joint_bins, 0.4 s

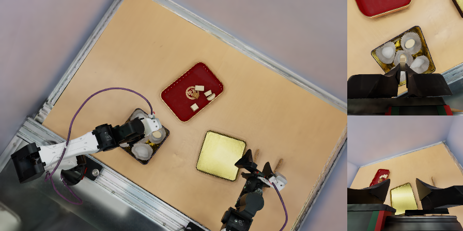R joints 2 58 35 12 -1 20, 361 -277 235, 98 6 -20, -2 -94 -34, 81. L joints -37 70 41 -28 -3 -4, 226 143 88, 45 -30 -84, -53 -85 1, 14. Camera 183 -42 1485, 12 8 -99, 52 -85 0

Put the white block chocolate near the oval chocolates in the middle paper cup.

128 128 128 128 128 128 255 130 141 129 128 130 130 0
